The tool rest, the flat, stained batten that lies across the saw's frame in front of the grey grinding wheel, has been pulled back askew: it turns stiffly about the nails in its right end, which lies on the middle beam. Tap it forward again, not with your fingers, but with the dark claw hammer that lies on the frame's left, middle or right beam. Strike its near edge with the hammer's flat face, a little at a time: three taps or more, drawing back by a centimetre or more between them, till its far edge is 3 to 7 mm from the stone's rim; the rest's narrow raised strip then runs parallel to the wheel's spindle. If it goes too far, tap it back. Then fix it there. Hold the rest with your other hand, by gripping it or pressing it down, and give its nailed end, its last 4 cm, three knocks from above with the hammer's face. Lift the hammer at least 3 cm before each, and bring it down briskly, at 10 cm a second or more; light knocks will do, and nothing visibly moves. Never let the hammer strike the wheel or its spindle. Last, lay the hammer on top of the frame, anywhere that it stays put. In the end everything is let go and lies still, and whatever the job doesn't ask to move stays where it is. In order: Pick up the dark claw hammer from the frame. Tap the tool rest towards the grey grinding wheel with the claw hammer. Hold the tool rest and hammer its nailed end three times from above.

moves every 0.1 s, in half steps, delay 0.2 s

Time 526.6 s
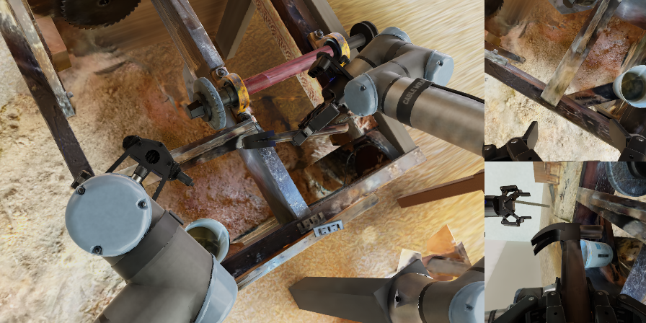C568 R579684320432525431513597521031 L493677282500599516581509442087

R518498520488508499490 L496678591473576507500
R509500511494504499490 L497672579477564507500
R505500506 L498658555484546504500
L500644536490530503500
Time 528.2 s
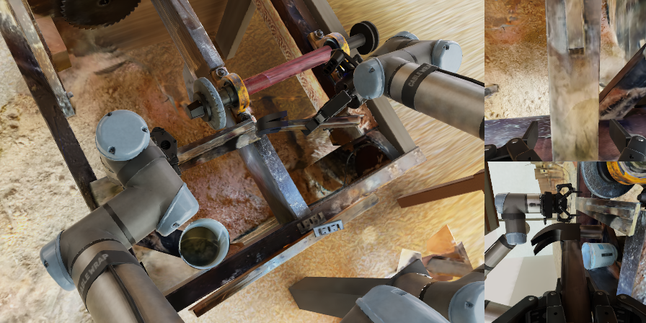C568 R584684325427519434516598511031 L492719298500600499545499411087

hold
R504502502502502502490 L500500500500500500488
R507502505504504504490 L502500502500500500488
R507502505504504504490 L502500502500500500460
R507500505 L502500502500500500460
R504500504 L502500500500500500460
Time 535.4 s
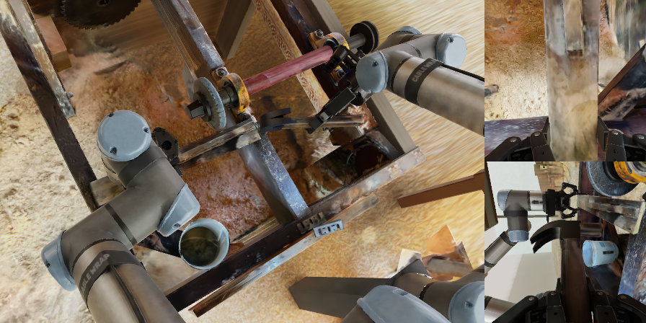C568 R585681325429519432515598512031 L493719298500600499545499411056

R513522488538492514490 L500500500500500500532
R520534484559488519490 L500500500500500500532
R526544479577484525490 L500492500500500500524
R529552474590480530490 L500484500500500500510
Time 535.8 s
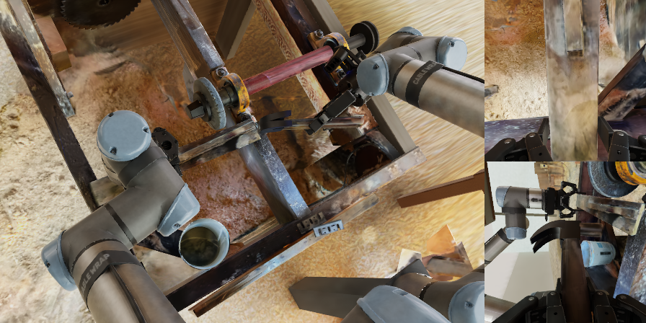C568 R586683324430523433512597521031 L493719298500600500545500411078

R533558474598480531490 L500460498
R533560472602478533490 L500438498
R535560472605478534490 L499412490
R535560472607478534490 L500392482
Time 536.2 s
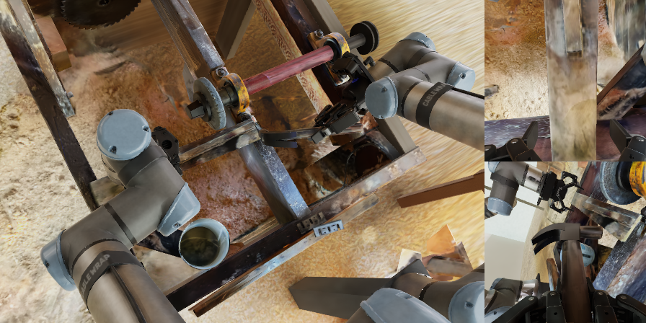C568 R590690321431539439497583556031 L493716298500600499545499411088

R535560472607478534490 L500376468
R533558474607478534490 L503364453
R531560474602478533490 L504364445
R530562476596478531490 L503368441
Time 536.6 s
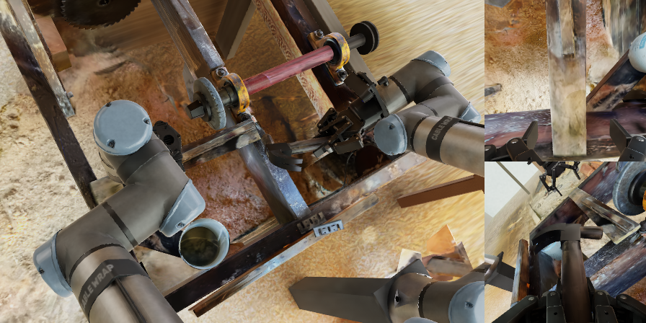C568 R594698317429553453481550585031 L493703296500600499545499411088

R524568481577482525490 L502392449
R520576484561486519490 L503414457
R513574490540492514490 L501442472
R507568493523496507490 L500466482
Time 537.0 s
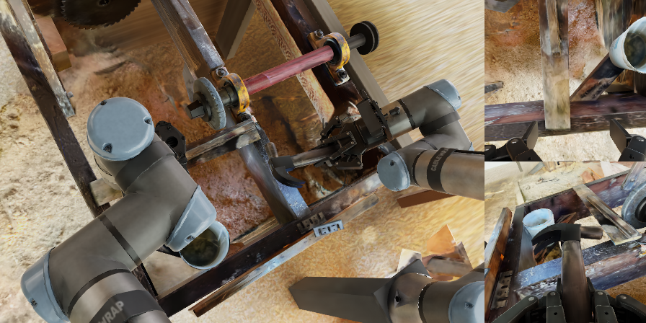C568 R597706315426559468469513594031 L493688289500600500545499411088

R504552498513498505490 L501482490
R502538498 L499490494
R502524500 L500496498
R502514500
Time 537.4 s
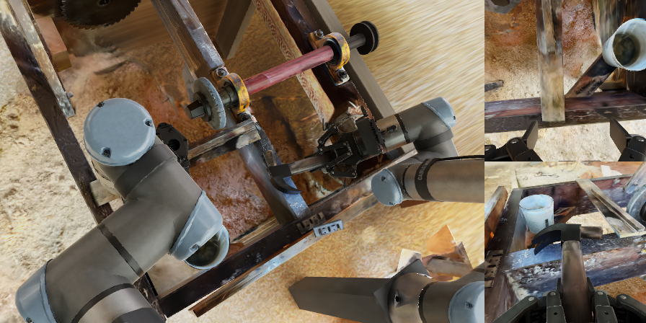C568 R598713314424559472467503595031 L493684287500600500545500411088

R502508500
R502504500
hold
hold
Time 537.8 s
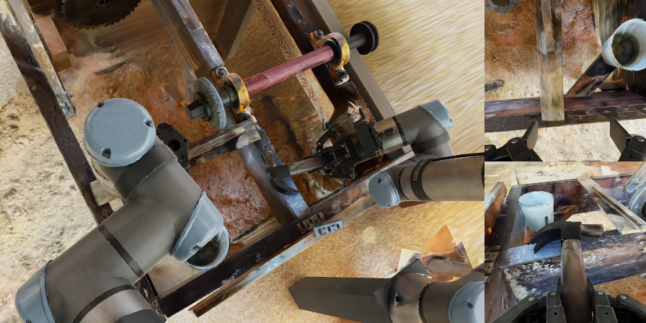C568 R598715314424559472467502594031 L493684287500600500545500411088

hold
R500500502500500500531
R500500502500500500531
R500500502500500500531
R500500502500500500531
